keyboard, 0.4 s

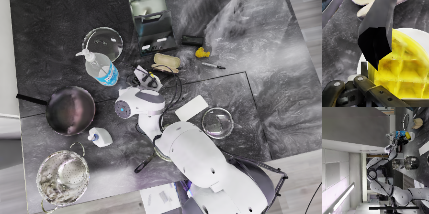R -73 878 260, 21 82 53, 76 20 -62, 77. Camera 935, -2 99 15, 100 2 0

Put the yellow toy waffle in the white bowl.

> x40
